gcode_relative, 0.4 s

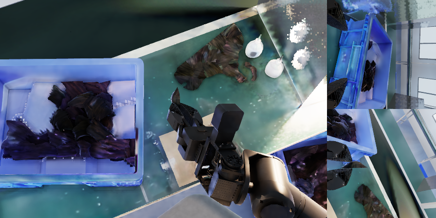R 414 -146 197, 84 1 -54, -23 -90 -37, 12. L 259 232 190, 95 -12 -29, -12 -99 3, 92. Camera 134 2 1101, 30 -12 -95, -38 -93 0

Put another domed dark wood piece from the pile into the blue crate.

T1 G91 G1 X32.8 Y97.3 Z1.1 A-9.4 B4.3 C8.8 S0.0
